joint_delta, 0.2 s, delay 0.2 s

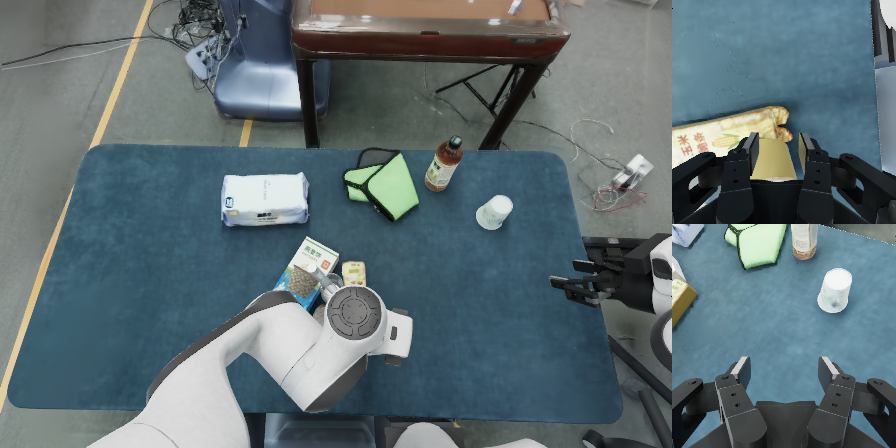R joints 26 -54 -76 -147 -24 129 -99, 350 -506 241, 41 37 -83, 49 -86 -15, 61. L joints -14 -7 -42 -153 -15 150 14, 244 -108 132, 0 -8 -100, -98 21 -1, 36. Camera 174 -60 918, 38 0 -92, 0 -100 0

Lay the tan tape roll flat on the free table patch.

R501500500501500500500500 L361388634376099580785506
